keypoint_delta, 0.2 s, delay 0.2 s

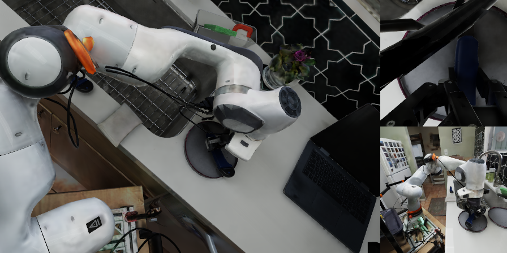R 423 824 273, -1 100 0, 96 1 29, 30. Camera 856, 36 87 34, 92 -38 0

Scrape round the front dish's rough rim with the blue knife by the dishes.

R500500498533500502465500502
